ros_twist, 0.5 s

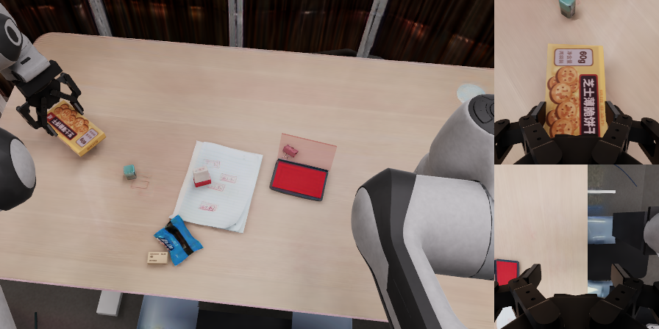R 321 -251 294, -5 2 -100, -100 3 5, 85. L 639 456 62, -24 -36 -90, -83 56 0, 70. Camera 51 -37 995, 48 5 -87, 10 -99 0

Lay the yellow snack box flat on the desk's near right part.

right_twist: {linear: {x: 0.051, y: 0.066, z: -0.035}, angular: {x: 0.12, y: -0.03, z: 0.01}}
right_gripper: {position: 0.085}
left_twist: {linear: {x: -0.040, y: -0.118, z: 0.066}, angular: {x: 0.01, y: 0.00, z: 0.17}}
left_gripper: {position: 0.070}
